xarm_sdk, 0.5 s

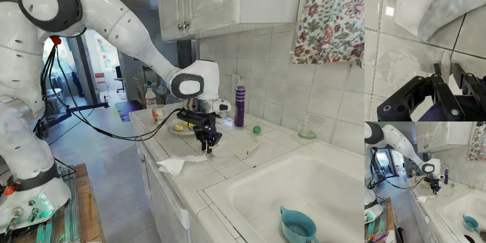R 574 -200 233, -1 0 -100, -14 99 0, 26. Camera 172 -698 614, 47 80 -37, 84 -53 -7
arm.set_servo_cartesian([574.1, -200.4, 232.5, -179.8, -0.6, -172.2])
arm.set_gripper_position(252)

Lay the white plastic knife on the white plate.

arm.set_servo_cartesian([568.6, -199.3, 222.6, -179.9, -0.2, -171.4])
arm.set_gripper_position(248)
